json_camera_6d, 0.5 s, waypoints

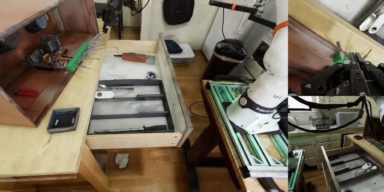R -197 -331 702, -47 78 41, 61 63 -49, 6. Camera 414, 6 -67 -74
{"arm": {"position": [-0.197, -0.331, 0.702], "rotation": [0.636, -0.018, 0.771, 0.609, 0.625, -0.488], "gripper": 0.006}}

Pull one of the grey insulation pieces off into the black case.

{"arm": {"position": [-0.144, -0.319, 0.673], "rotation": [0.714, 0.032, 0.699, 0.511, 0.659, -0.552], "gripper": 0.000}}
